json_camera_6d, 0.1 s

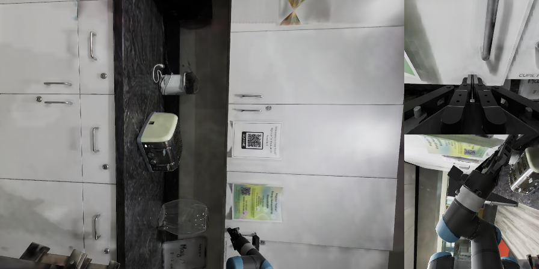R 163 564 946, -37 -6 93, -2 100 5, 1. Camera 394, 100 2 -9
{"arm": {"position": [0.163, 0.564, 0.946], "rotation": [0.930, 0.004, 0.368, -0.024, 0.998, 0.050], "gripper": 0.001}}

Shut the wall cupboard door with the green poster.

{"arm": {"position": [0.164, 0.562, 0.951], "rotation": [0.931, 0.000, 0.365, -0.021, 0.998, 0.055], "gripper": 0.000}}
